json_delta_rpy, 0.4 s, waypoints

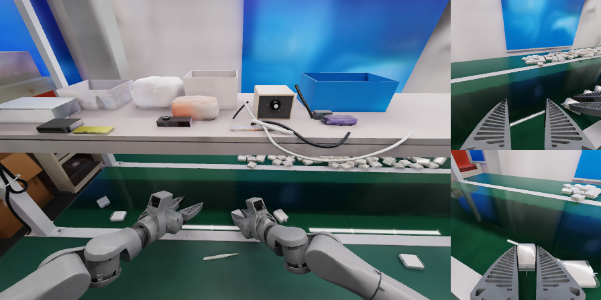R 539 -24 27, 74 34 -58, 41 -91 -2, 37. L 526 160 113, 82 -38 -42, -42 -91 1, 71. Base. Camera 50 24 658, 84 1 -54, 0 -100 -1

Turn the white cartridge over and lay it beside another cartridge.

{"right": {"position": {"x": 3.6, "y": -1.6, "z": -0.1}, "rotation": {"roll": -1.4, "pitch": -1.1, "yaw": 1.1}, "grip": 0.26}, "left": {"position": {"x": -2.4, "y": 4.0, "z": -1.5}, "rotation": {"roll": 0.2, "pitch": 0.0, "yaw": 0.0}, "grip": 0.60}, "base": {"forward": -0.1, "left": 0.1, "turn_left": 0.0}}
